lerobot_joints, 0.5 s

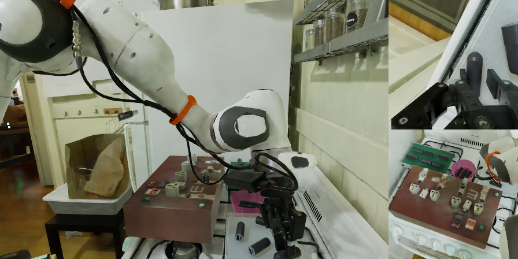R joints 2 26 -16 -106 -14 132 2, 623 -194 59, -3 -29 -96, 10 95 -29, 30. Camera 278 -530 420, 38 90 -20, 92 -39 -4
{"j1.pos": 2.0, "j2.pos": 26.2, "j3.pos": -15.9, "j4.pos": -105.7, "j5.pos": -14.1, "j6.pos": 132.0, "j7.pos": 2.3, "grip.pos": 35}

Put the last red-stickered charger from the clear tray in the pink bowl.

{"j1.pos": 1.6, "j2.pos": 26.5, "j3.pos": -15.8, "j4.pos": -105.5, "j5.pos": -14.0, "j6.pos": 132.2, "j7.pos": 2.1, "grip.pos": 34}
